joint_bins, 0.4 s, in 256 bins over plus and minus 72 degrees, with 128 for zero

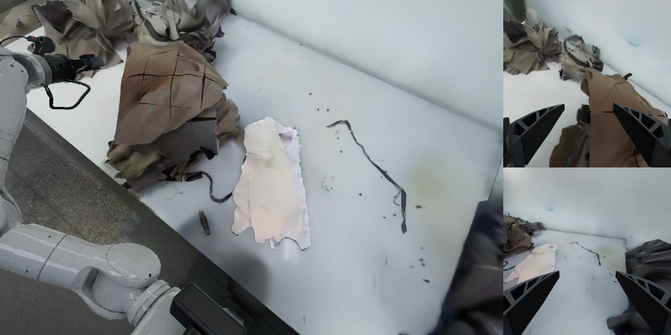R joints 23 60 4 -128 67 34 55, 255 -410 308, 89 36 -28, 38 -93 0, 89. L joints -123 -34 125 -66 -132 52 -3, 348 734 425, 77 29 -57, 53 -79 32, 89. Camera 124 -44 963, 38 28 -88, 60 -80 0

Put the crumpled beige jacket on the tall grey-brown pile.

done
